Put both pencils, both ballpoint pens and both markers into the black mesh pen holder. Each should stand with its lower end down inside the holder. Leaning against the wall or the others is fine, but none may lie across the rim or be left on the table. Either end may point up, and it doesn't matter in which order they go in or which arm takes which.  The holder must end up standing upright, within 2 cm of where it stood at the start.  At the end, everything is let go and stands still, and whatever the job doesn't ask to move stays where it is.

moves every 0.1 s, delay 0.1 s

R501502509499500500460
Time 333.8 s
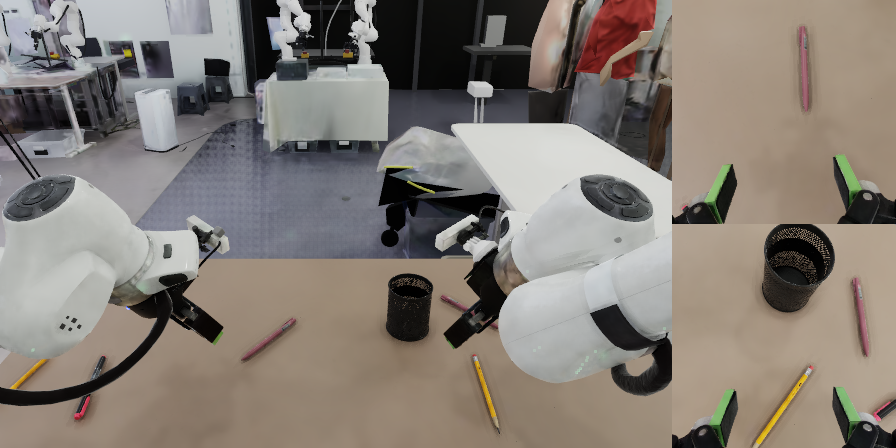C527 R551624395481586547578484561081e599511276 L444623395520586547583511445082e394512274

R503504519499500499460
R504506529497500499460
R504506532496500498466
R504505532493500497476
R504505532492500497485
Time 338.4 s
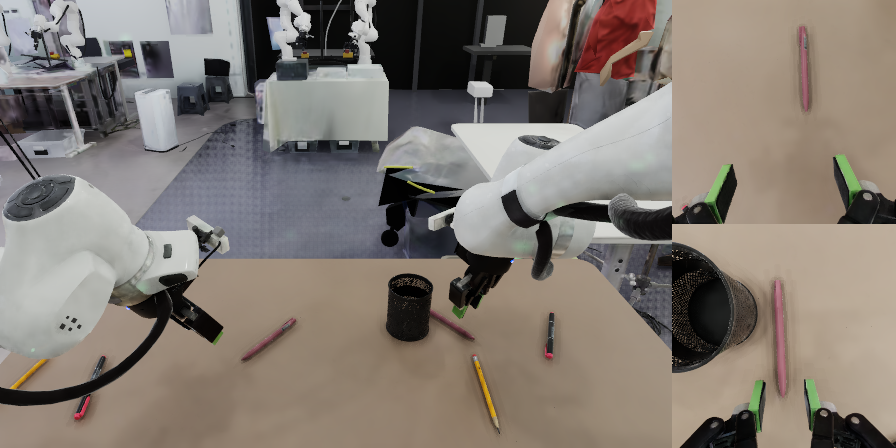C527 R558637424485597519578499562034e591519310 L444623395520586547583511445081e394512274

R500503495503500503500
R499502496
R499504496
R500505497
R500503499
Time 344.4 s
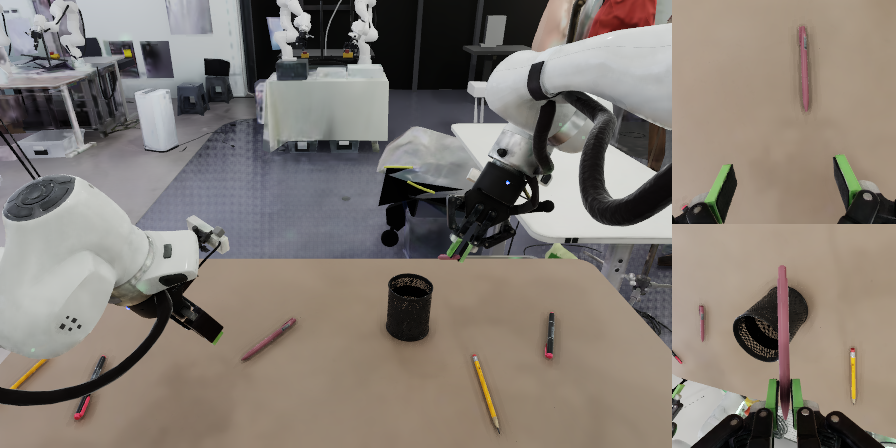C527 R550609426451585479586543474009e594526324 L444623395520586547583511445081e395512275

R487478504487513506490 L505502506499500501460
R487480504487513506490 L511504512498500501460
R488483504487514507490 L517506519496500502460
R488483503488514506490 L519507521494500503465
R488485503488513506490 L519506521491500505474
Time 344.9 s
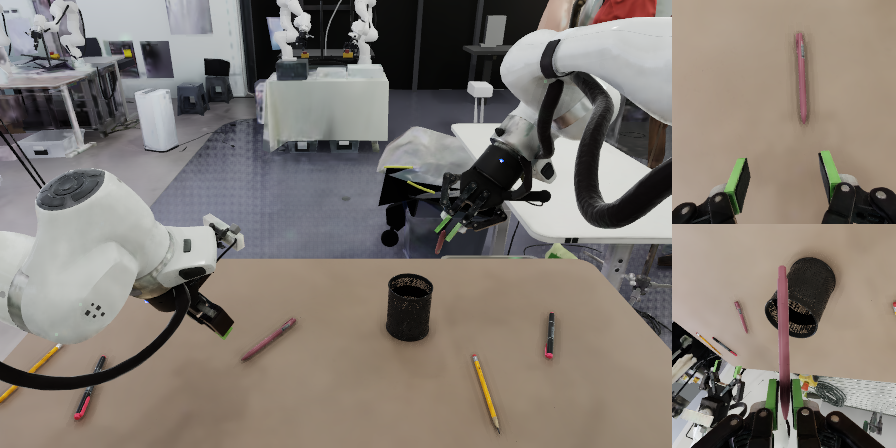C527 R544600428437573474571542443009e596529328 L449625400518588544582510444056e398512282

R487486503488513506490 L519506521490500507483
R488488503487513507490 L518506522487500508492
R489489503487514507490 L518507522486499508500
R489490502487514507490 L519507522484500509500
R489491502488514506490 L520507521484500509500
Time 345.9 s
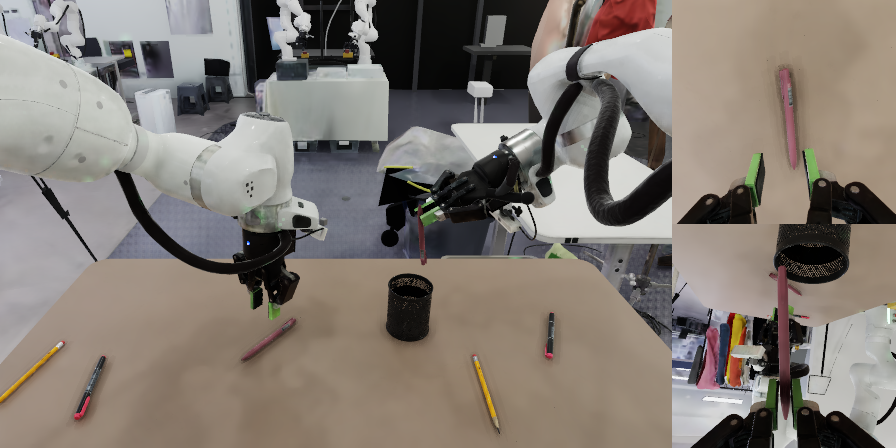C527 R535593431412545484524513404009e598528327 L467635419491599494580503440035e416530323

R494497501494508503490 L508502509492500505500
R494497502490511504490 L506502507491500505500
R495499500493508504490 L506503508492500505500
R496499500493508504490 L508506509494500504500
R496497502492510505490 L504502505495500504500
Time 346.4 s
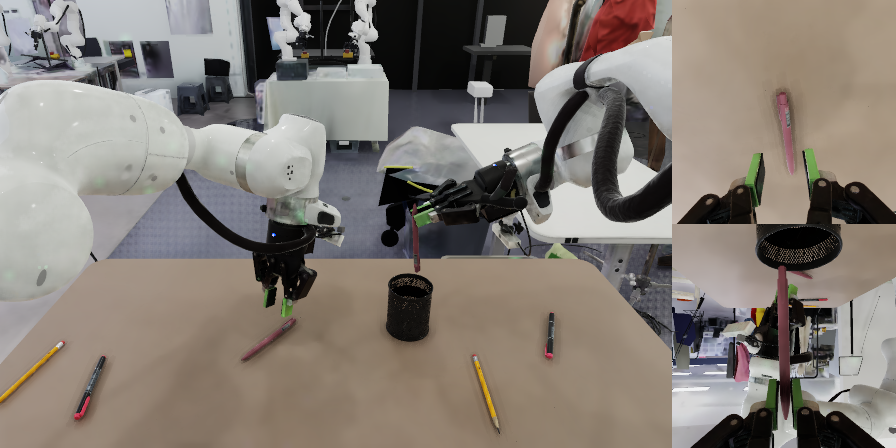C527 R532593431408538492508499400009e598526324 L471638423483596479580501440035e424547336

R496499500493509504490 L503500505495500503500
R496499499494507503490 L504504506497501502500
R496497501495507503490 L503503504497500502500
R497498501496506503490 L503501504497500502500
R497499500498503501490 L503504504
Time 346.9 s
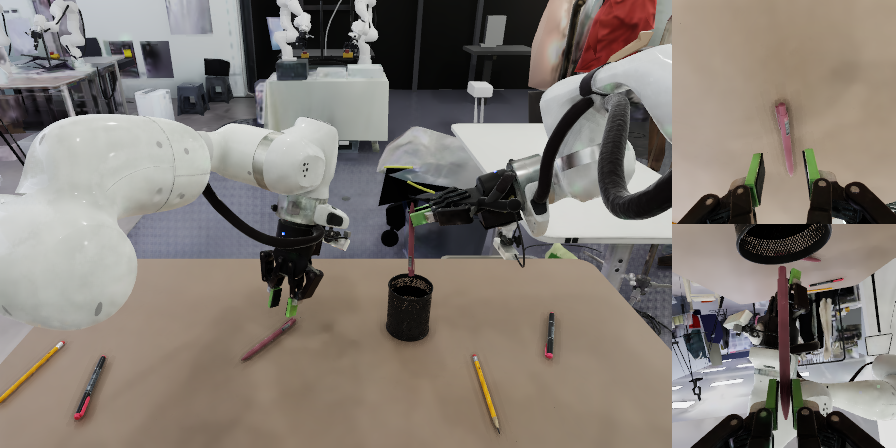C527 R531594432405532501494487401009e598525322 L473639425479594472580500440035e428558342

R496499500 L503505504
R496499500 L501501502
R498498500 L501499501
R499498501
R499498501
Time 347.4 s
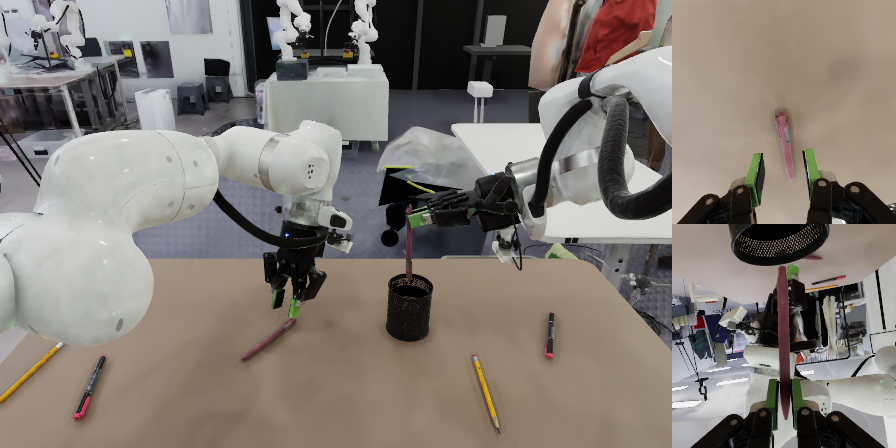C527 R530594432405532502493485401009e598524321 L474641426479593471580500440035e430564343

R499498500
hold
hold
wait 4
R500510498
R500521497
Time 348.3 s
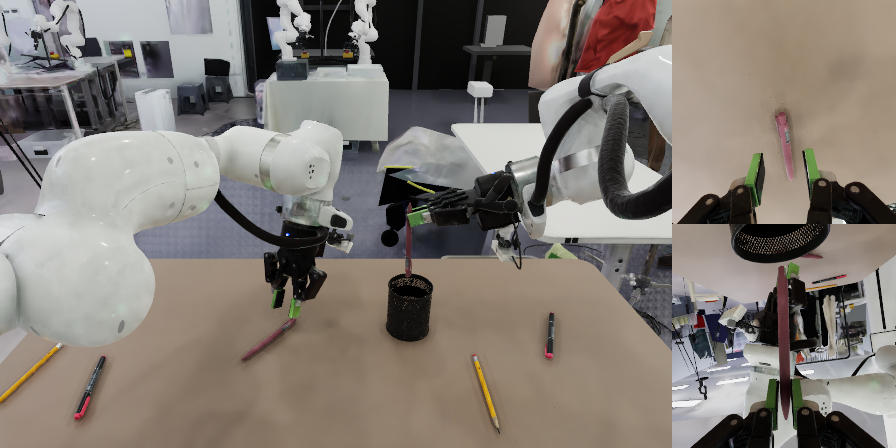C527 R530594432405532502493485401009e598524321 L474641426478593471580500440035e430564344

R500531496
R500534497
R501532496
R500530496
R500524497
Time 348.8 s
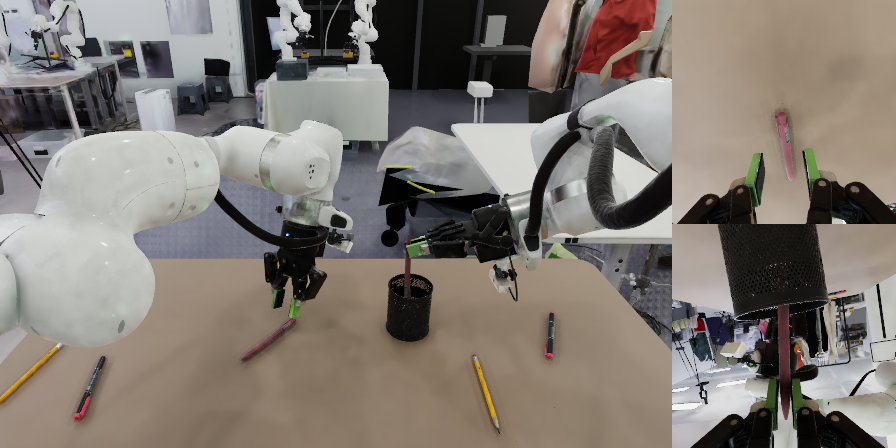C527 R530610429405532502493485401009e597527325 L474641426478593471580500440035e430564343

R500519498
R500512499
R500509499
R500506500500500501514
R500505500500500501512
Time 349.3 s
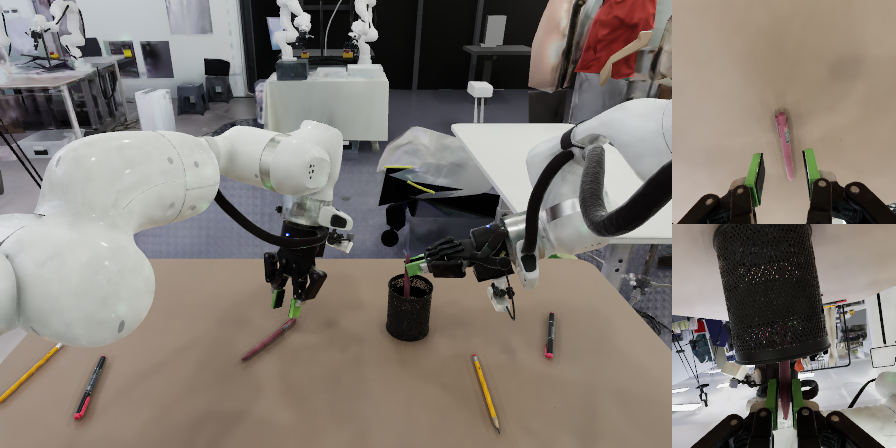C527 R530617428405531502493485401009e597529328 L474641426478593471580500440035e430564343

R501503500500500500512
hold
R510497500
R521495499
R532495498501496499512
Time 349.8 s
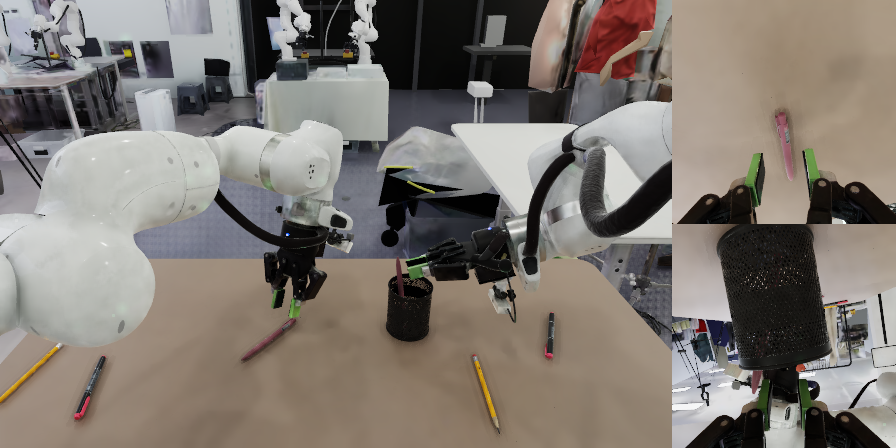C527 R533618429405531503492485401022e598529328 L474641426478593471580500440035e430564343

R535497497502493497512
R534501499505489494509
R534503500506486493500
R535505500506483492500
R536506501507482492500
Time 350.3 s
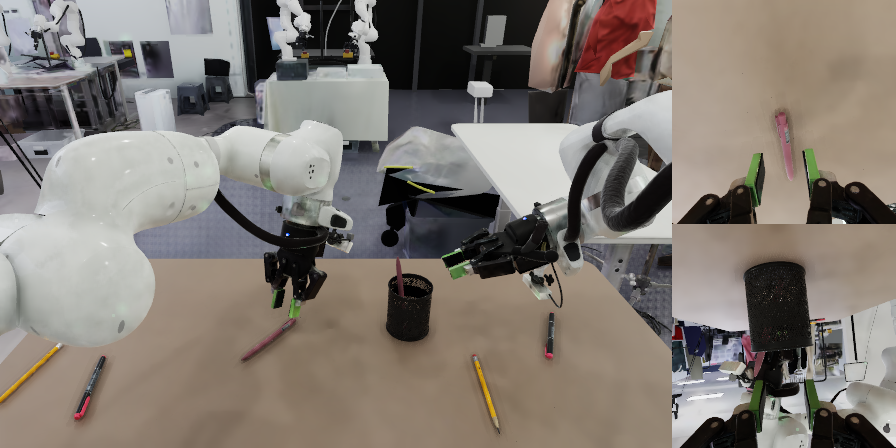C527 R550617428409540490508493401034e603531331 L474641426478593471580500440035e430564343

R535508501507483491500
R534508500506483491500
R534510500506483491500
R535511501507483491500
R535513501507483491500
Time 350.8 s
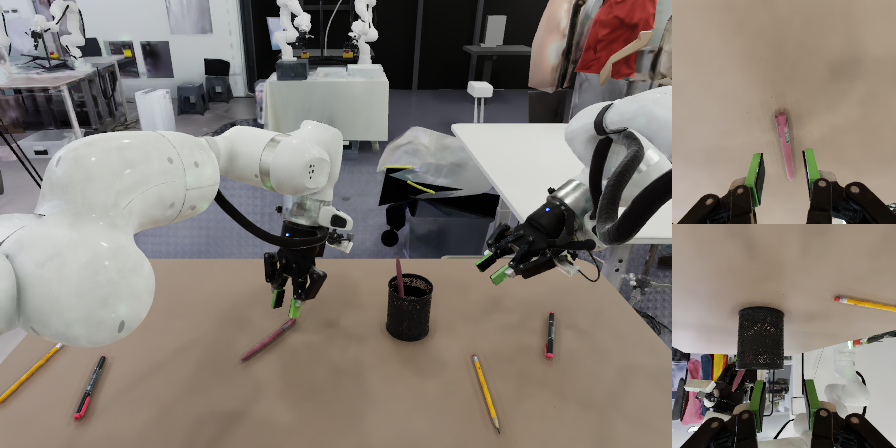C527 R568621428422556470537503407033e606540338 L474641426478593471580500440035e430564343

R534513500506483491500
R534514501506483491500
R535515501507483491500
R534515500507483491500
R532516500507483491500
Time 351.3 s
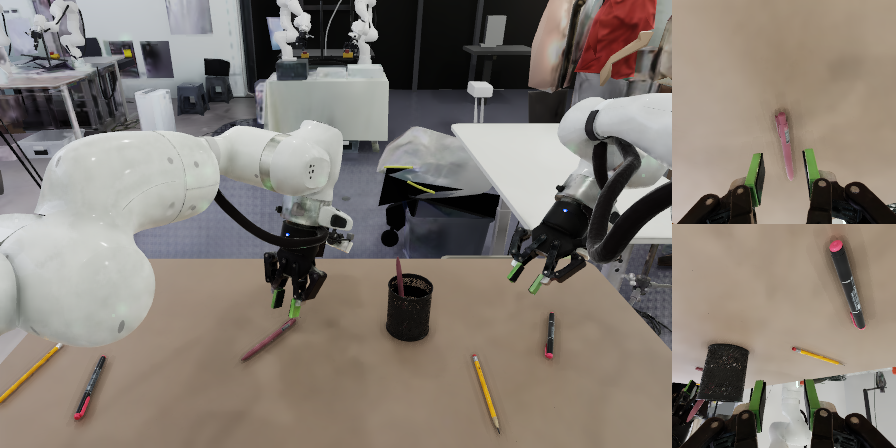C527 R586628429443571459564507424033e607547344 L474641426478593471580500440035e430564343

R518510500503490494500
R516510500503490494500
R519511500505487493500
R516510501504490494500
R511508500504491495500
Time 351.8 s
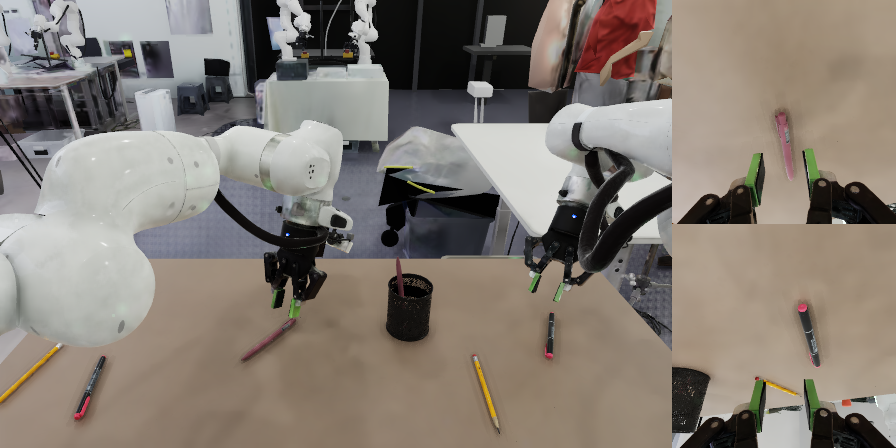C527 R596633429460580455579505439033e606550346 L474641426478593471580500440035e430564343

R514508500505489494500
R512508499504489493500
R507506499503492495500
R509506499503494496500
R510505499503495497500
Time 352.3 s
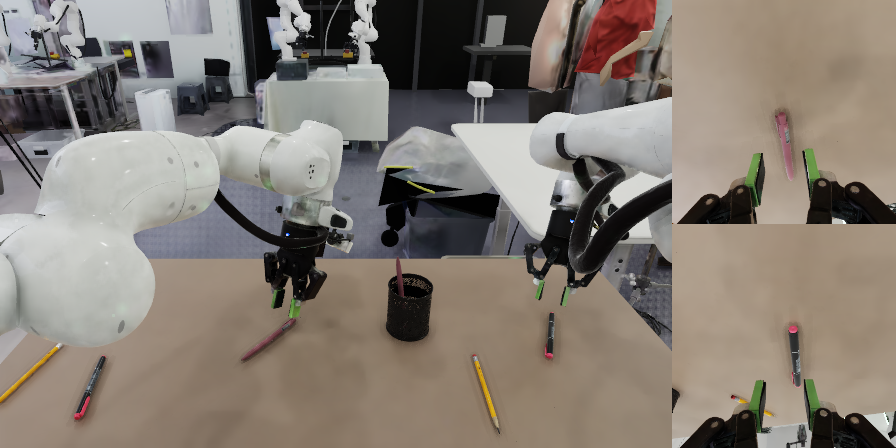C527 R601637430476587456589502454033e603549345 L474641426478593471580500440035e430564343

R505503498501496498500
R504504499500497498500
R507506500
R506505500
R504503500
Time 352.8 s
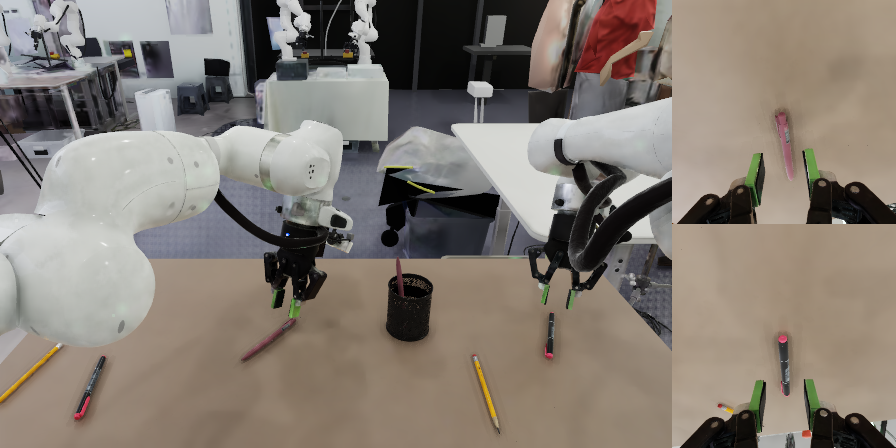C527 R604639429480588457591500459033e602548345 L474641426478593471580500440035e430564343

hold
hold
hold
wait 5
L499507500
L499515500
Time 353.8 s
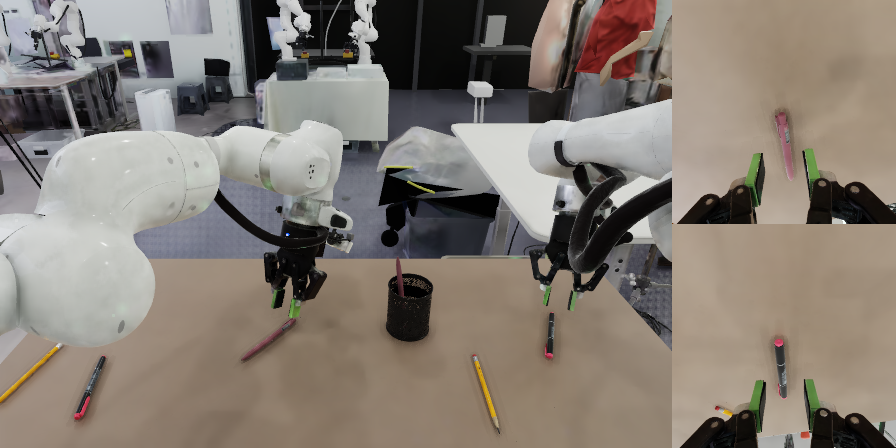C527 R604640429481588457591500459033e603548345 L474641426478593471580500440035e430564344

L500519500
L500517500
L500511500
L499508501
L500506501500500500466
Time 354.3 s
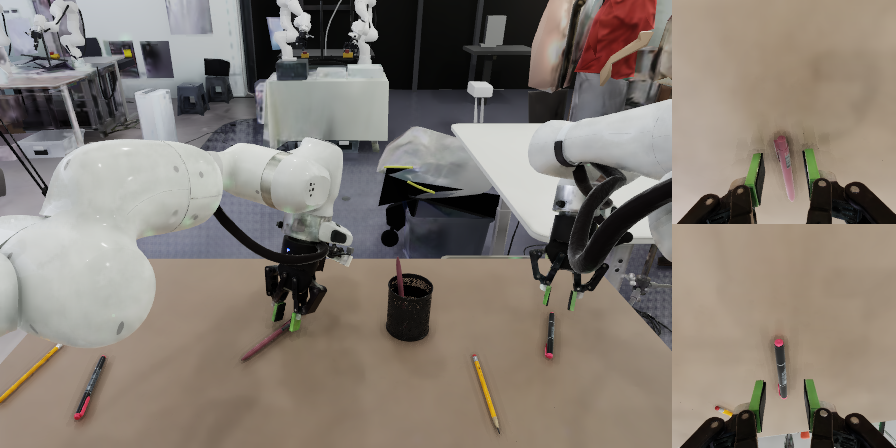C527 R604640429481588457591500459033e603548345 L474648426478593471580500440035e430565344

L500505501500500500466
L500503501501500500468
L500503501501500500477
L499503500500500500487
L499503499500500500492
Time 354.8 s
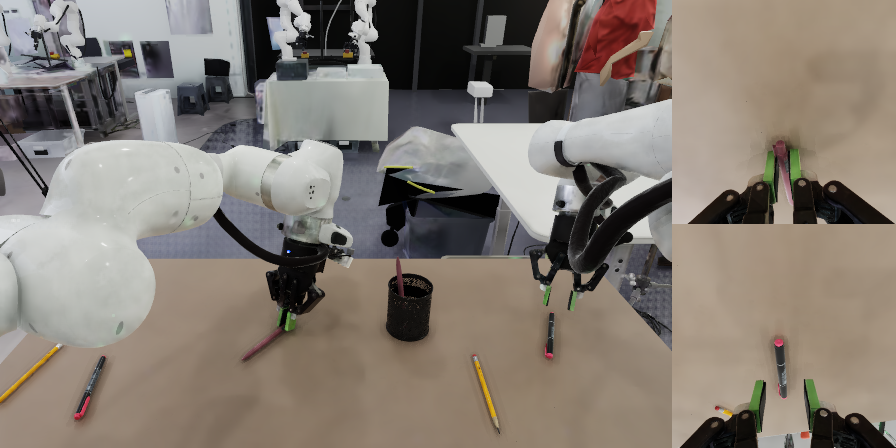C527 R604640429481588457591500459033e603548345 L474649426478593471580500439009e430564344

L498491496500500500492
L497480492500500500492
L501460490502500498492
L506450488503500496492
L515448490508499492492
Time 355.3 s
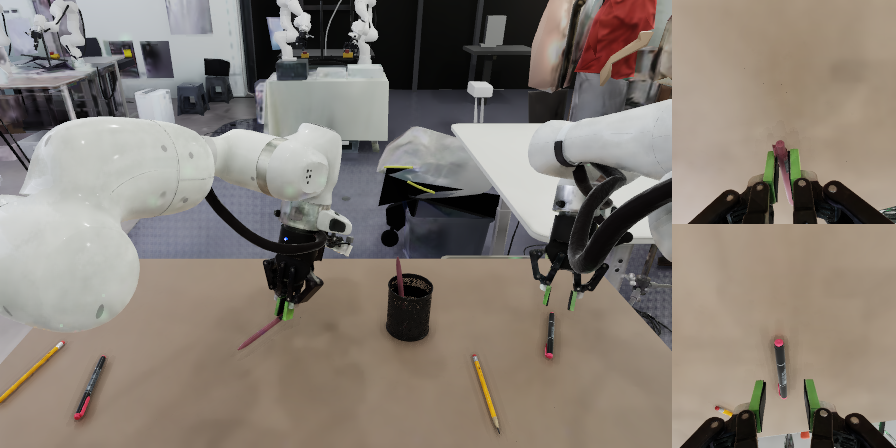C527 R604640429481588457591500459033e603548345 L474638424479594473579500439009e428555340

L521451494512499488492
L528456497514500486492
L531457498514500486492
L536463503514500486492
L537467504514500486492
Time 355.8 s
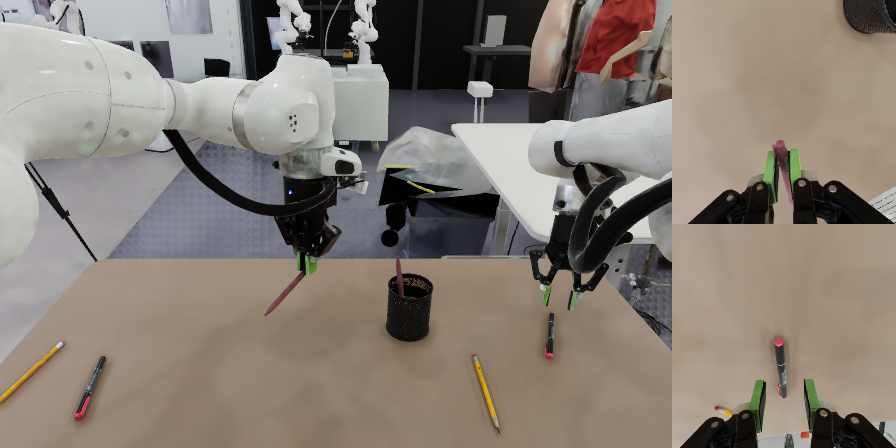C527 R604640429481588457591500459033e603548345 L488612423500600496579498439009e421534325

L534473505514500486492
L532477504514500486492
L529482504514500486492
L529484505514500486492
L530486505515500486492
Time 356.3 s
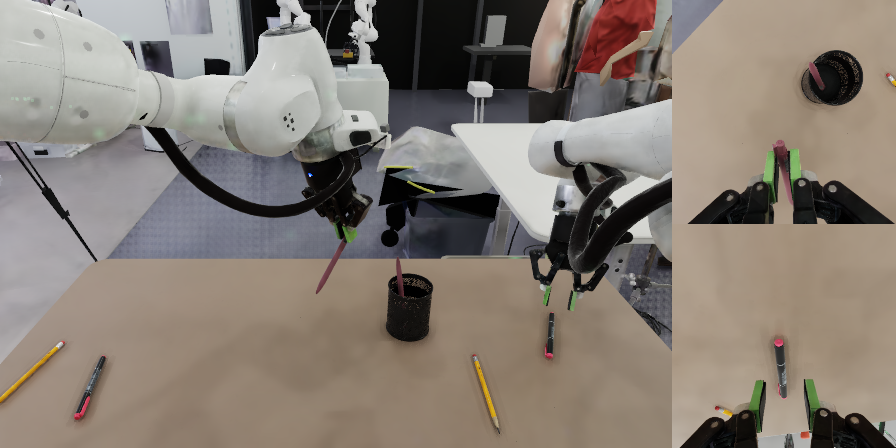C527 R604640429481588457591500459033e603548345 L505598426524594523577495437009e418526316

L531487505515500486492
L532489504514500486492
L531491505514500486492
L518496504508499492492
L516499504508499492492
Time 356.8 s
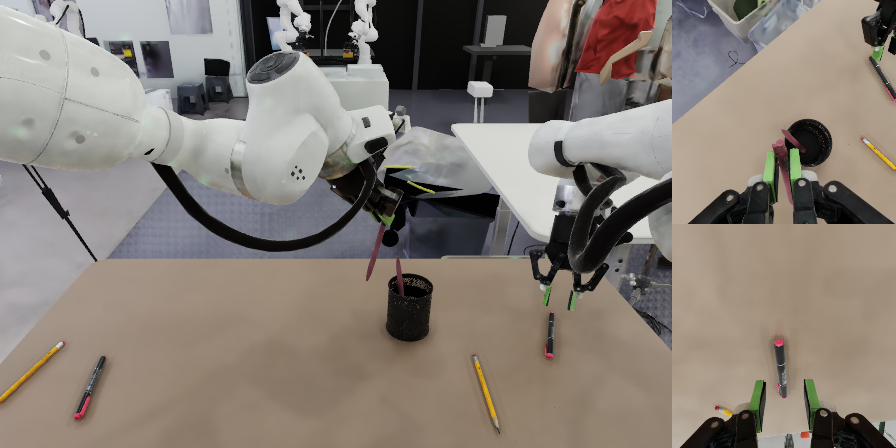C527 R604640429481588457591500459033e603548345 L521592429545577545576493435009e418524312

L517496506511500491492
L516498503510500491492
L513505501508500491492
L510497505509500491492
L510500502509500491492
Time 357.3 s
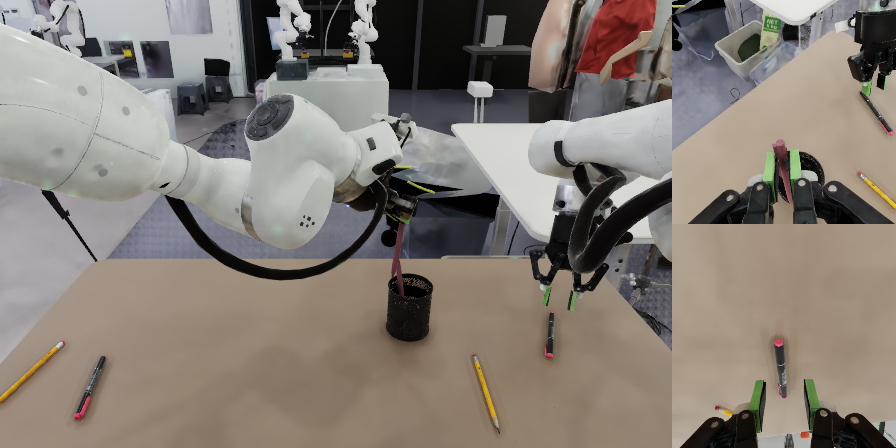C527 R604640429481588457591500459033e603548345 L528592430554564555575493434009e420526314

L509504501507500494492
L507500502506499495492
L507500502504499496492
L504502502503500497492
L504502502
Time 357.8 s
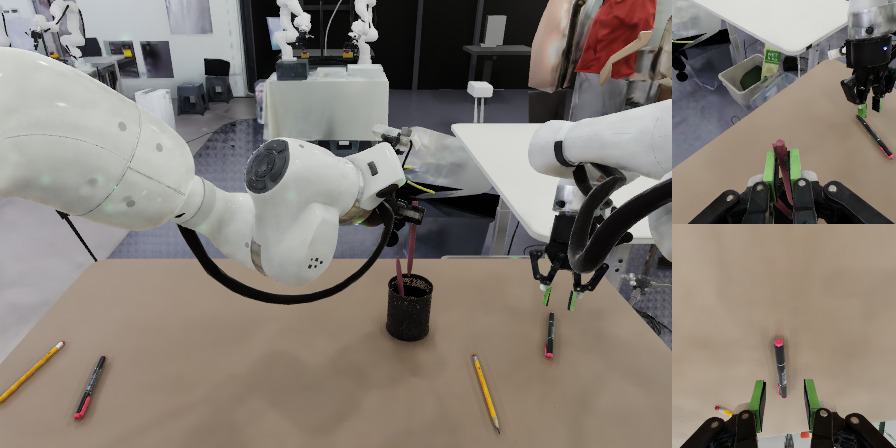C527 R604640429481588457591500459033e603548345 L533592431561549562574493433009e425529316

L505501502
L506501501
L502501502
L499500503
L499499502
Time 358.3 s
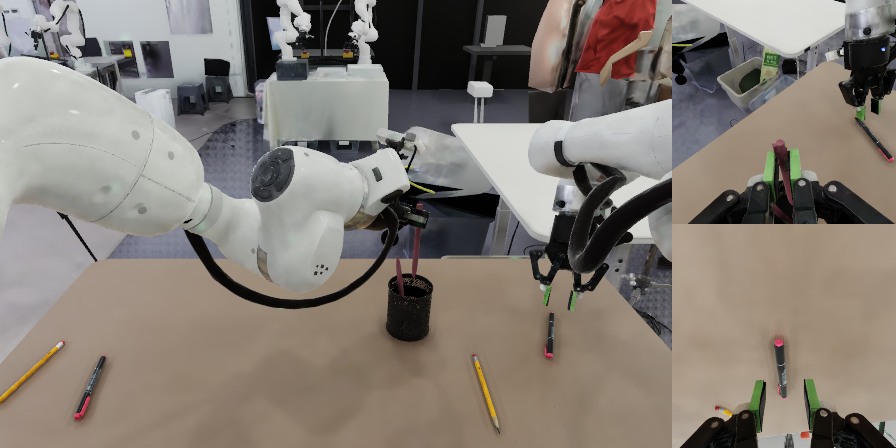C527 R604640429481588457591500459033e602548345 L535593431562548562574493433009e426531318

hold
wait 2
R497507500 L500510499
R494513499 L499521497
R495518499 L499531496
R497517499 L499533495
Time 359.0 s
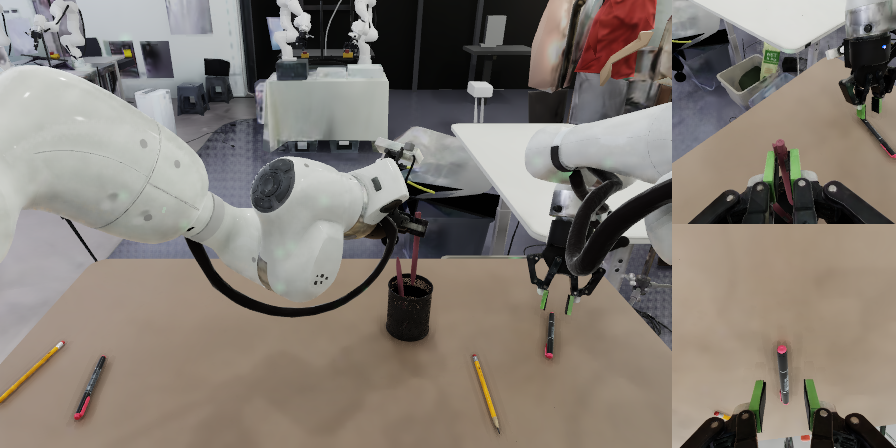C527 R603643429481588456591499459033e602549345 L535599431561549562574493433009e427532319

R500512500 L499531495
R499510500 L499529495
R499507501501500501466 L498523497
R499506500501500501466 L498518498
R499503500501500500470 L499511498
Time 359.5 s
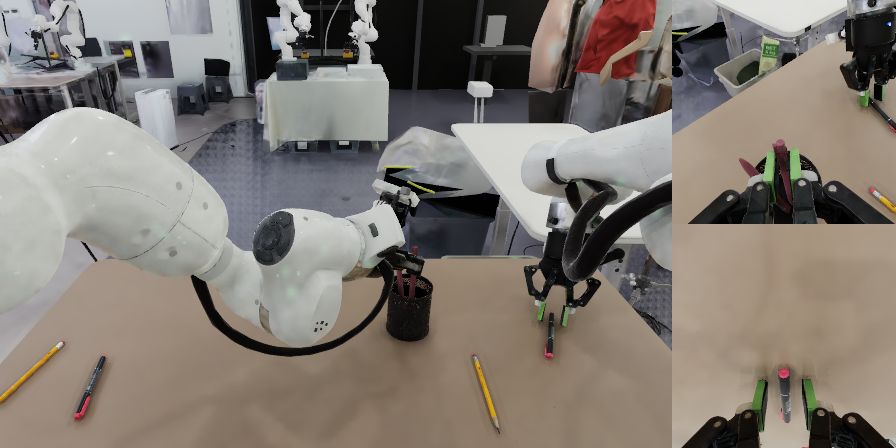C527 R603649429481588457591500459025e602550346 L534614429561548562574493433009e431537322

R499502500500500500479 L500508498
R499502500500500500489 L500505499500500500514
R499502499500500500490 L500504499500500500514
R499497498500500500490 L500502499501500499514
R499492497500500500490 L500501500501500499506
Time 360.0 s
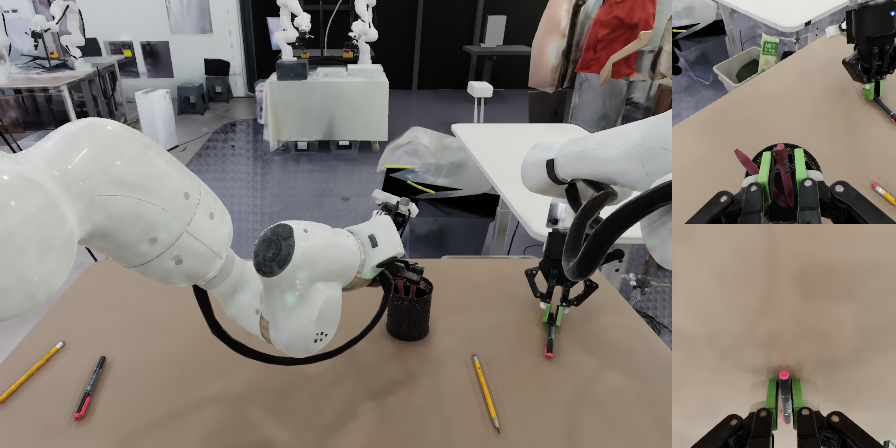C527 R603649429481588457591500459010e602549346 L534617428561548562574493433020e432538323

R498483495 L497495498
R496477494 L494488497
R492473493 L490485496496498502500
R489472494501499501490 L488489495492497503500
R486471495503498501490 L487490495487495505500
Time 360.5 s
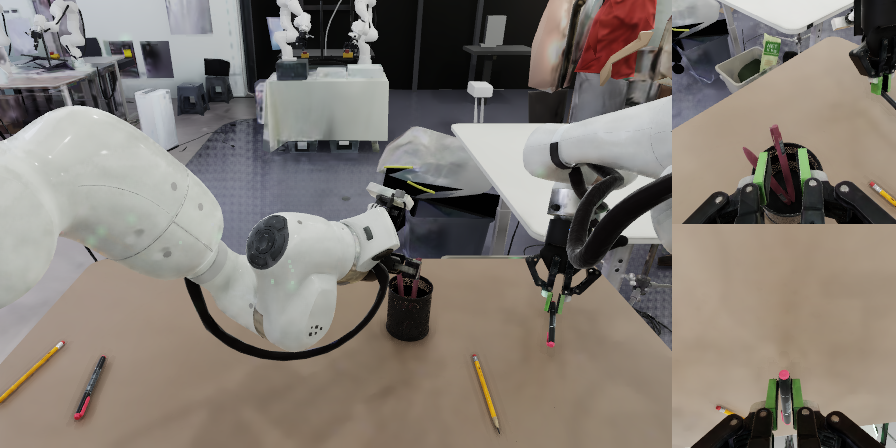C527 R601639427481588457592500460010e601544342 L531614427560550562575492434023e430535321

R485471495504498501490 L485492494484494506500
R482473496505497502490 L484493494482493507512
R480475498505496502490 L485493495483493507512
R479477499506496503490 L482496496483493507510
R478478499507495503490 L480496496483493507500
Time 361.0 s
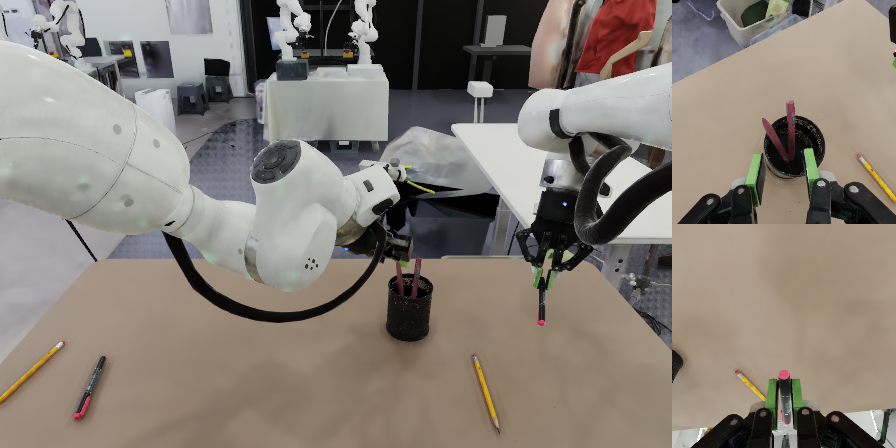C527 R591625426481591463594506466010e599535334 L524610424547573550583482448034e425527312

R479480499509495503490 L475495495483493507500
R479481499510494503490 L472495494482493507500
R480484500510493504490 L468497493483493506500
R482486500510493505490 L465497493484493506500
R489492500507496503490 L476498495490496504500
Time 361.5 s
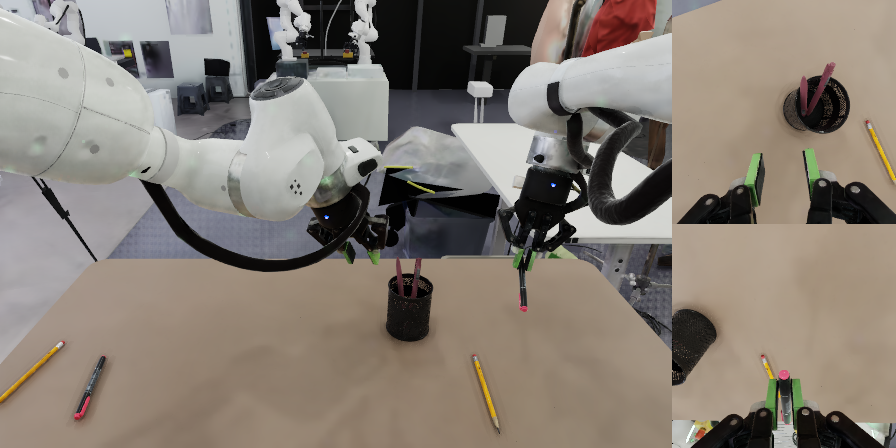C527 R581615426478595476596517479010e597527325 L509608421532590529591479466035e421524309

R490493499508495503490 L477499494490496504500
R487492501510493504490 L472502493487495504500
R488492500509495504490 L472501496488496504500
R489492498509494504490 L474498497489496504500
R488493501511492504490 L472503492487494505500
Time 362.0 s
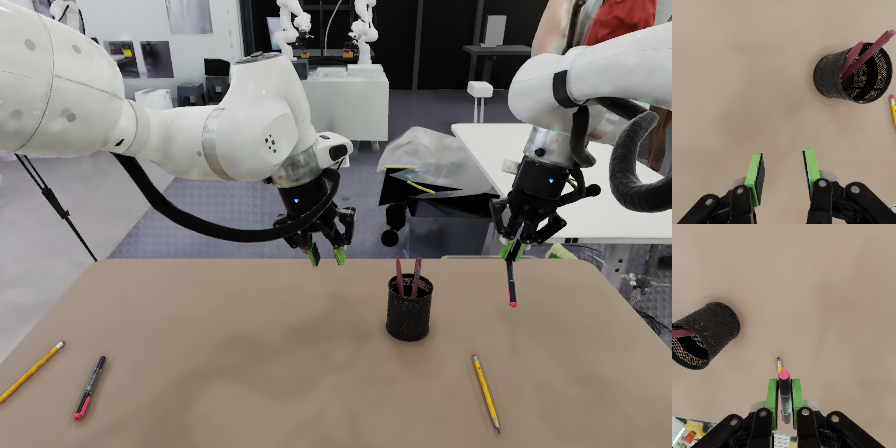C527 R575610427474596488597525492010e597522317 L495608418524596512595479478035e418523310

R488494500510494503490 L474503495489495504500
R488493499510494504490 L473501498489496504500
R487493501511492505490 L472504493487495505500
R490494500509494504490 L475504496489496504500
R489493499509494503490 L474502498489496504500
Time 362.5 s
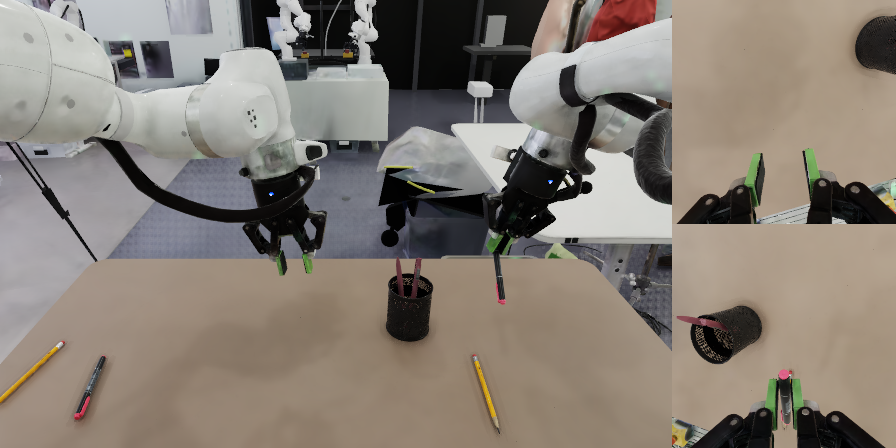C527 R569607428468595502594531510010e597518309 L480610415515599492598484491035e417525314

R487492501511493504490 L471505493487495505500
R488494500509495504490 L475504496489495504500
R489494499509494504490 L475504498489495503500
R487493502512492505490 L472505493487495505500
R488494500510494504490 L474504497489496504500
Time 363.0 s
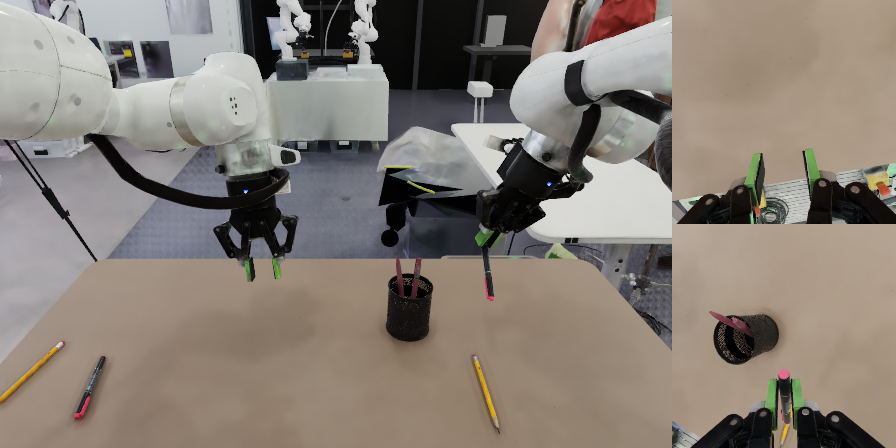C527 R563603429461591514590534527010e597515303 L467612411510596473600491502035e416528320

R488495498509494504490 L475504499490496504500
R486493501511492504490 L472505493488495505500
R488494501510494504490 L474505496490496504500
R488495499510494504490 L474507499494497501500
R485493501511492505490 L473506495496498501500
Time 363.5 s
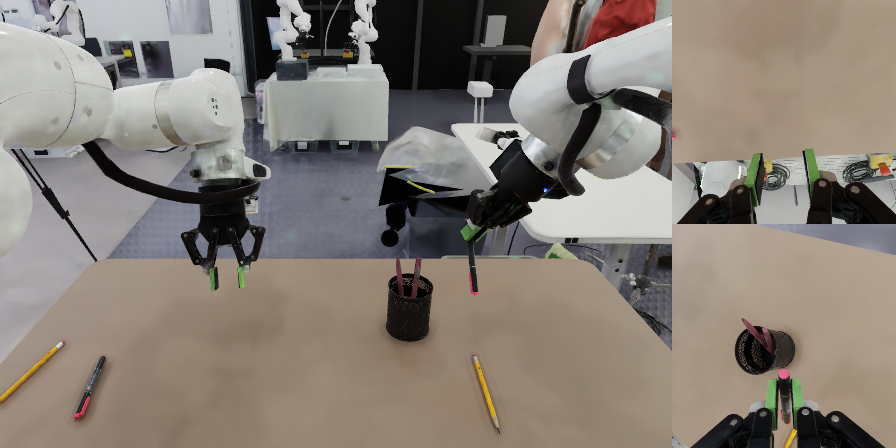C527 R556600429453585525583533544010e597514298 L453615409506589456599498511035e415533327

R488495501509494504490 L474506495497499501500
R488496500509494503490 L472507496
R486494501511493504490 L471508494
R487494500509494504490 L474508495
R489496500509495504490 L473509496
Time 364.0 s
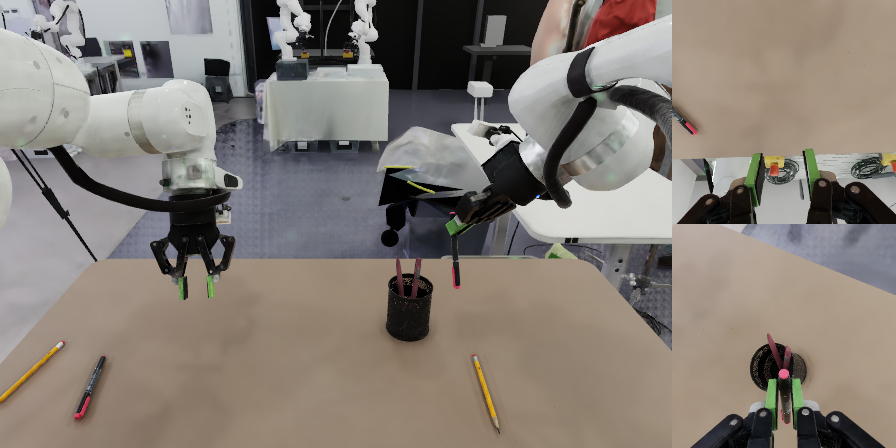C527 R549598430443576532574530560010e596513296 L439619407506588453599500512035e412531326

R486495501510494504490 L472511495
R487496500508495503490 L475510495
R489497500507495503490 L473509496
R488495501509494503490 L471510496
R490497501507496503490 L474510496
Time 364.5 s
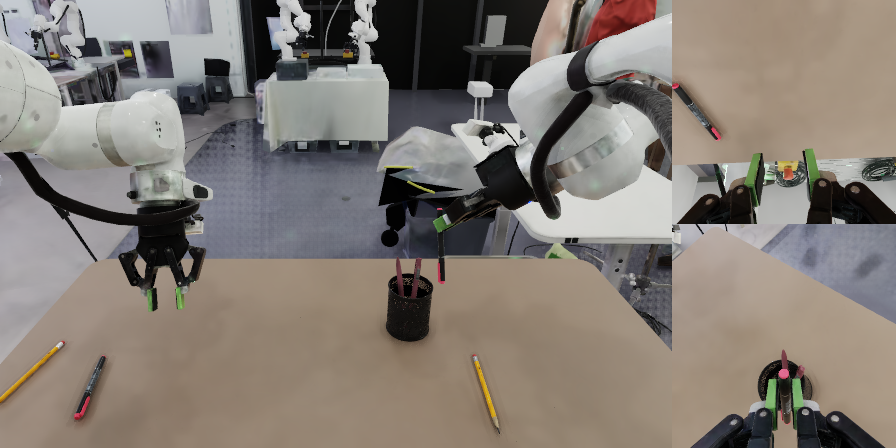C527 R543596430436567536566524572010e596513296 L426623405506588453599500512035e408529324

R490499500506497502490 L474511495
R490498501507495503490 L473511495
R491498500505496503490 L475511495
R493499501505497502490 L474512496
R491497501506497502490 L473512495
